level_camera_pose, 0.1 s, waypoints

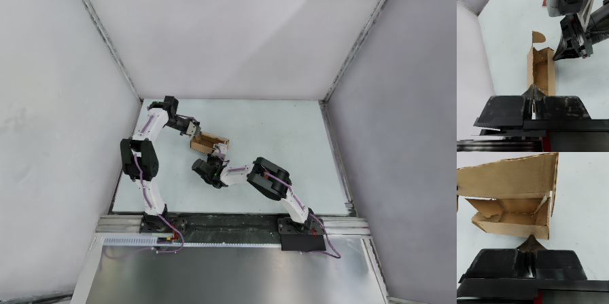R -75 928 515, 10 31 95, 96 22 -18, 0. L -147 816 580, 80 61 0, -32 42 -85, 2. Camera 985, -1 87 50, 100 1 0
R481732379510531595596522482000 L463704395580561500468542415002

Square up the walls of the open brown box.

R478721377507531595593532482000 L463704395582558498468542415001
